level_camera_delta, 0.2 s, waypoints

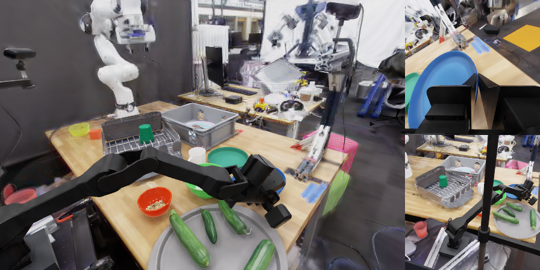R 202 458 486, 70 54 47, 34 33 -88, 2. Camera 511, -2 44 90, 100 6 0

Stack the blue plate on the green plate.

R509488497503499497498
